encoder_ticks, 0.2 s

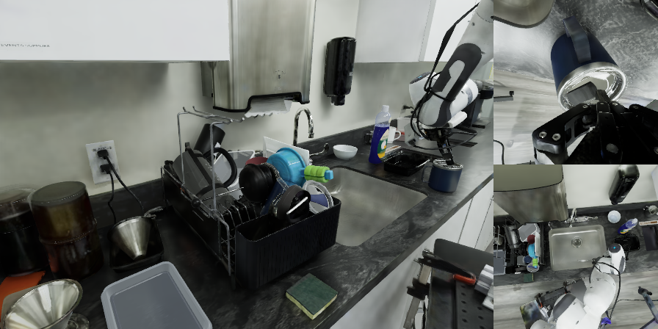R joints -56 31 -12 -110 -40 140 138, 182 -624 109, -40 -29 -87, 17 -96 24, 0. Camera 246 554 446, 55 -76 -35, -81 -59 -1
1415,2406,1916,798,1593,3642,3613,0

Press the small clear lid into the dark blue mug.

1420,2403,1913,806,1588,3636,3616,0
